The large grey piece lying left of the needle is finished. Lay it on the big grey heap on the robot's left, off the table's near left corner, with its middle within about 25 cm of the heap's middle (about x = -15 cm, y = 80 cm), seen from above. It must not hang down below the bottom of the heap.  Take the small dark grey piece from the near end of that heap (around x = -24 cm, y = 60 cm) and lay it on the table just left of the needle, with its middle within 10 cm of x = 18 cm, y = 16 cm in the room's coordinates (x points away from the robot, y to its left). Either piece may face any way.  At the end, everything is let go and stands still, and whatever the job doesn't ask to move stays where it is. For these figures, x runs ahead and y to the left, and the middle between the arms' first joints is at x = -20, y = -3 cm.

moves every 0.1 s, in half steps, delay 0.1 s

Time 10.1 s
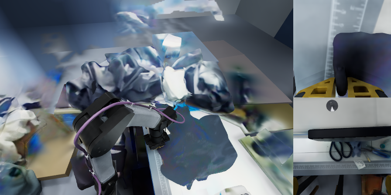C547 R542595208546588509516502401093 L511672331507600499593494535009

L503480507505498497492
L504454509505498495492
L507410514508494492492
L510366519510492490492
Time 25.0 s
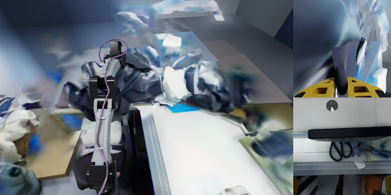C547 R542595208546588509516502401093 L456634462499556583517419556009

L473534463476494499492
L475530466478494497492
L476524468480494498492
L478522470482494498492
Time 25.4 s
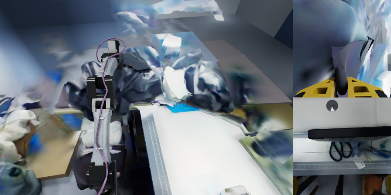C547 R542595208546588509516502401093 L453636459498562579516423561009

L480520471482494498492
L482520471484496498492
L481518473486496499492
L484516478488496497492
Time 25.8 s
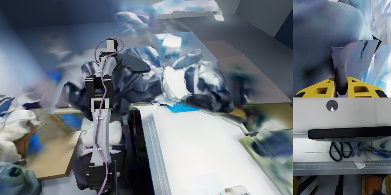C547 R542595208546588509516502401093 L451636456497565576515425565009

L487518483490496498492
L491522486490496498492
L492526488488496497492
L492524488490496498492
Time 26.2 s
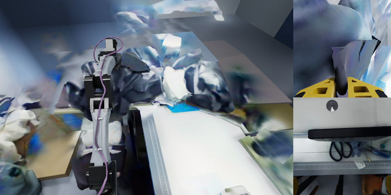C547 R542595208546588509516502401093 L451635455497565576515425565009

L492522490490496498492
L494518492492498498492
L495516495494498499492
L496512499
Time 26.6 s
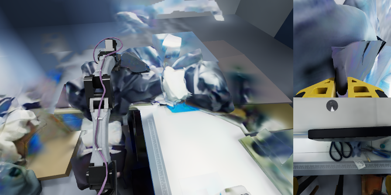C547 R542595208546588509516502401093 L450637454497568573514428568009

L500508502
L499506504
L499506504
L499506504
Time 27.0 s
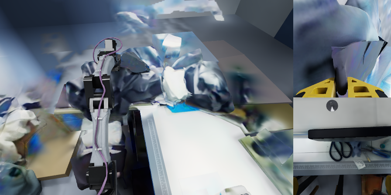C547 R542595208546588509516502401093 L450636454497568573514428568009

L500512502
L500512502
L500512502
L500512502
L500512502
L500512502
L500510502
L500510502
L500510502
L500510502
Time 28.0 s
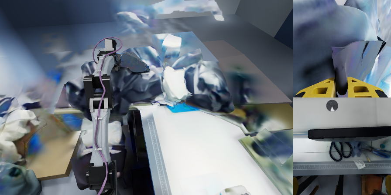C547 R542595208546588509516502401093 L450637454497569573514428568009

L500504502
hold
hold
hold
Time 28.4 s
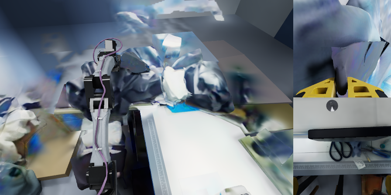C547 R542595208546588509516502401093 L450638454497569572514429569009

hold
L471496493500494500492
L441498487498488500492
L422498480496484499492
L429498480496486499492
L439498478494488499492
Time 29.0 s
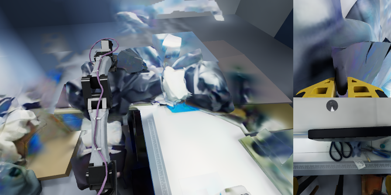C547 R542595208546588509516502401093 L440638453493569572509429569009

L456498478494490501492
L468498476492492500492
L472498477492494500492
L472496477492494500492
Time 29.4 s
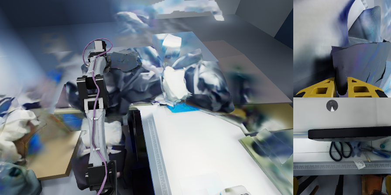C547 R542595208546588509516502401093 L434638452490570571506429570009

L476494480494494501492
L478492481494494501492
L479492483496496501492
L481492483496496501492
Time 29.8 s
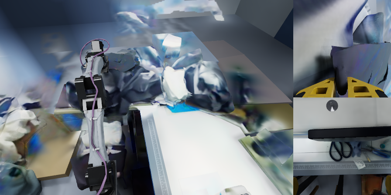C547 R542595208546588509516502401093 L430639450489571570504430571009

L481492483496496501492
L487492485496496501492
L493492484
L499492485
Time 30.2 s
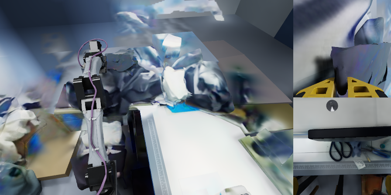C547 R542595208546588509516502401093 L427639450487571569503430572009

L501492486
L501492486
L501492486
L501492488
L501490488
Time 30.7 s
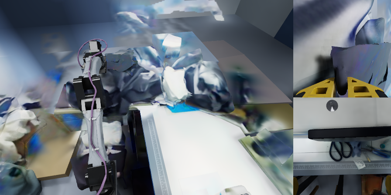C547 R542595208546588509516502401093 L427639449487572569503431572009

L502490490
L502488492
L503484495
L504480499
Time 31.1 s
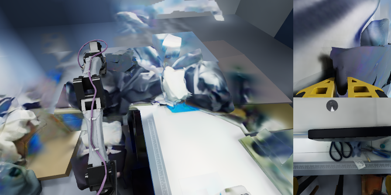C547 R542595208546588509516502401093 L427640448486573567502433574009

L502482500
L503486503
L503490505
L503494505
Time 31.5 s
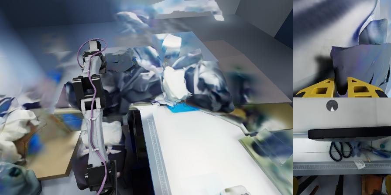C547 R542595208546588509516502401093 L427639448486573567502432574009

L501496504
L501496504
L501496504
L501494504
L501496504
L501496504
L501496504
L499496504
L499496504
L500496502
hold
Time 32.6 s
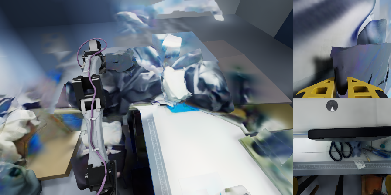C547 R542595208546588509516502401093 L427638448486573567502432573009

hold
hold
L500498502500500500530
L500500502500500500530
L502500502500502500522
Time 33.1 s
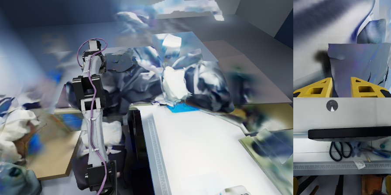C547 R542595208546588509516502401093 L427637448486572568502431573037

L500510498
L502512498
L502510498
L502510498
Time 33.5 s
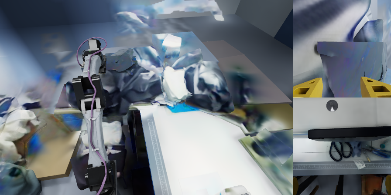C547 R542595208546588509516502401093 L427637448486571569503431572038

L502510498
L502510498
L502510498
L502510498
L502510498
L500510498
L500508498
L500510498
L500508498
L500508500
L500508500
L500508500
L500506500
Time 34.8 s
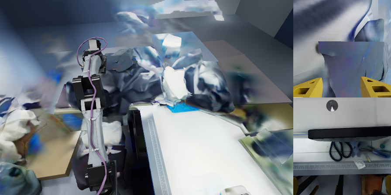C547 R542595208546588509516502401093 L427637448486572568503432573038

L500506500
L500506500
L500506500
L500506500
L500506500
L500506500
L500504500
L500504500
L500504500
L500506500
L500504500
L503496488495506503500
L508486475492512508500
L515472452484524515500
L520452431481532522500
L524416419484540525500
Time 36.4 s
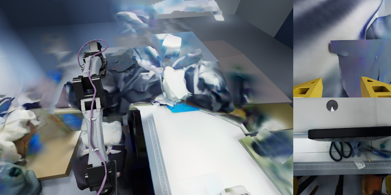C547 R542595208546588509516502401093 L428641445488576563513438577038

L527408408481542529500
L528408412483544529500
L528420412483546529500
L527438410479546528500
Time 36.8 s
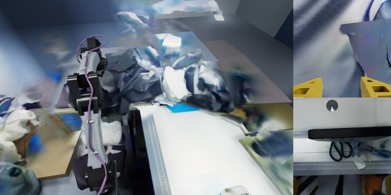C547 R542595208546588509516502401093 L430633433489581557536450579038

L529450408479546528500
L531460411474542525500
L531464411470538522500
L530466412465534521500
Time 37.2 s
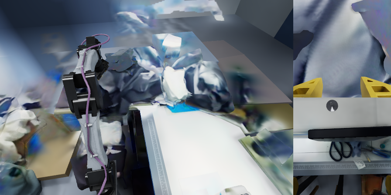C547 R542595208546588509516502401093 L434632421492588547556465575038

L527470410461530520500
L521470408458528521500
L519482408456526521500
L516504403452526522500
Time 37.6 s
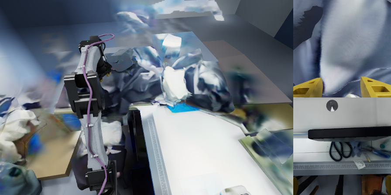C547 R542595208546588509516502401093 L438631412491594533568481571038

L513518405450524520500
L509514424462518516500
L505516431464514514500
L502522435466512515500
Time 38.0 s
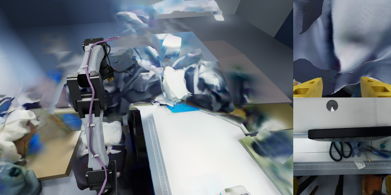C547 R542595208546588509516502401093 L441632403488598517577499563038

L504524437466512515500
L503524441468510513500
L501514451473508510500
L500514455475506511500
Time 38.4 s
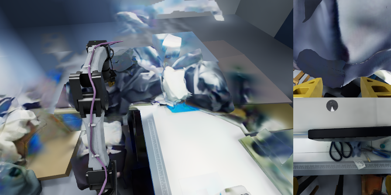C547 R542595208546588509516502401093 L443636398484598508581508559038

L498514456477506509500
L500516457477506509500
L502516455475506509500
L501512457477506509500
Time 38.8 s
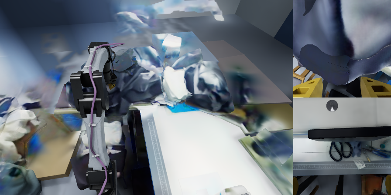C547 R542595208546588509516502401093 L443637396483598504582512556038

L501508461480504508500
L498508465482502508500
L495504468484500507500
L494504470484500507500
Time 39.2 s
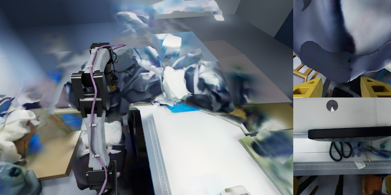C547 R542595208546588509516502401093 L443638394482598501583515554038

L496504470484500507500
L496504470484500507500
L497502475488500506500
L498500481491500502500
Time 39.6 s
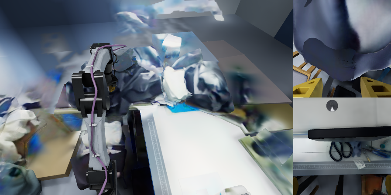C547 R542595208546588509516502401093 L443639392480598497583519553038

L498500489
L499498494
hold
hold
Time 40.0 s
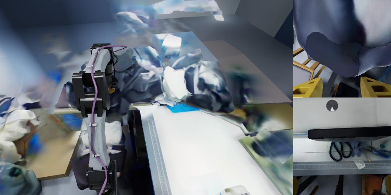C547 R542595208546588509516502401093 L443639390479598494582521553038

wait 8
L501504504
L503508507502502500500
L504514509
L506520512502504500500
L507516514
L509518516504506501500
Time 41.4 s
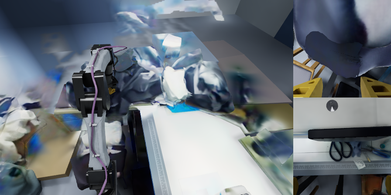C547 R542595208546588509516502401093 L443640390479598493583521552038

L509520516504506501500
L509524516504506501500
L508524518504506501500
L506520518504506501500
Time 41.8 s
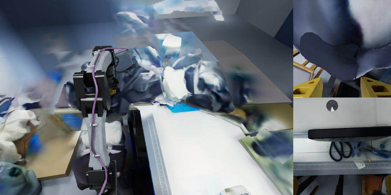C547 R542595208546588509516502401093 L444642390479598494583521551038

L506522518504506501500
L505526515502506500500
L505528515502506500500
L504530517502506500500
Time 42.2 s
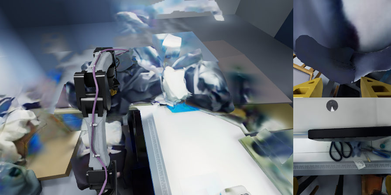C547 R542595208546588509516502401093 L444644391479598494584521550038

L505526515502506500500
L505526513
L505526513
L505528513
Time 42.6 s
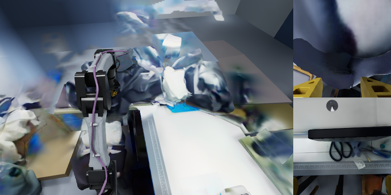C547 R542595208546588509516502401093 L445647391479598494584521550038

L503530513
L503526513
L504526511
L504528511
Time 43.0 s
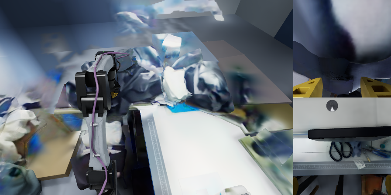C547 R542595208546588509516502401093 L445649391479598494584521549038

L504530511
L500500500500500500500
L500500500
hold
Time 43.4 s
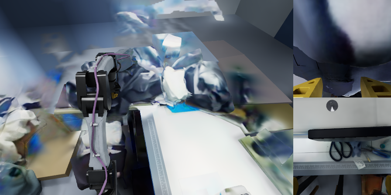C547 R542595208546588509516502401093 L445650391478597494584522549038

hold
L502502500500500500489
L502506500500500500489
L502506502500500498467
